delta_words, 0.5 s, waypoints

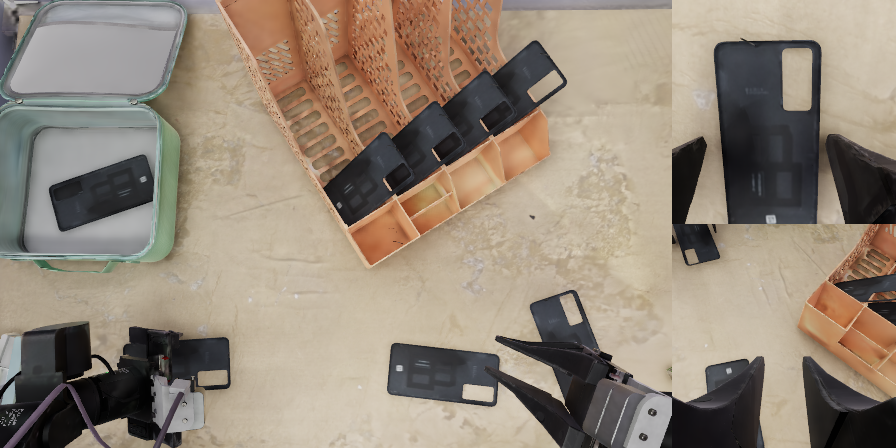R 156 481 -75, -90 25 36, 34 -10 93, 28. L -246 689 -125, 58 81 9, 6 6 -100, 88. Camera 713, -2 99 13, 100 2 0

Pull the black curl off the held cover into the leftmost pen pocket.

R right 0 close 1 L left 4 down 9 away 1 tipnear 3 ccw 1 tipleft 1 open 1
